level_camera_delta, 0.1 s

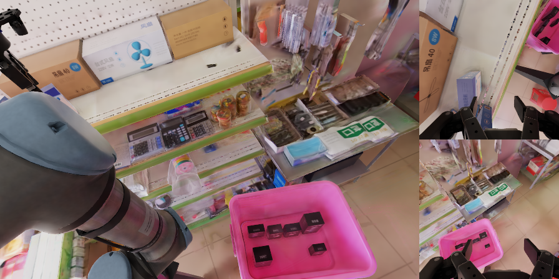R 415 327 180, 15 87 48, 96 0 -29, 88. L -545 303 460, 0 100 0, 64 0 -76, 66. Camera 463, -13 80 59, 99 16 0

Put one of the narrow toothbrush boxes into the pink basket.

L461514536500499500500
